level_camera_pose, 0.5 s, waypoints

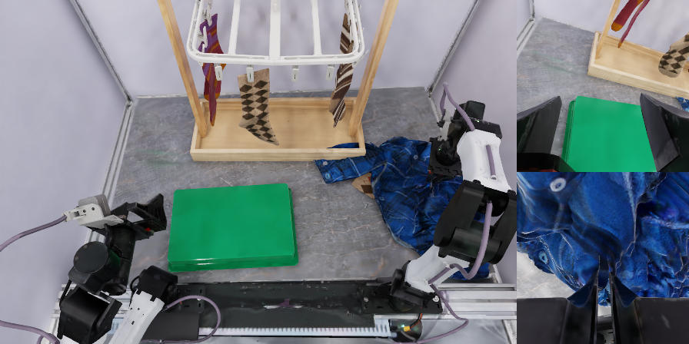R 435 830 466, 8 96 27, 96 -1 -27, 9. L -296 665 328, -3 5 100, 94 -33 5, 84. Camera 960, -4 86 51, 100 5 0
R609708367508596527596499473009 L426666332497505600594467505084

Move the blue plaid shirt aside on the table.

R607714365505597522597501474000
